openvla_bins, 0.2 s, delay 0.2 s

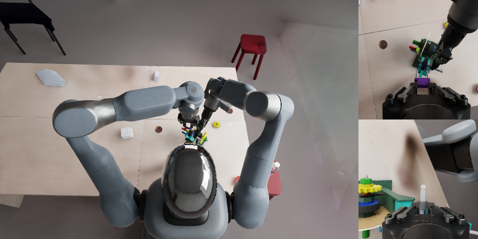R 90 91 1113, -35 83 44, -41 28 -87, 16. L 42 35 965, 2 39 92, 98 18 -10, 21. Camera 1247, 1 -52 -85

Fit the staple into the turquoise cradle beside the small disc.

127 130 128 128 128 128 0 128 128 128 128 128 128 0
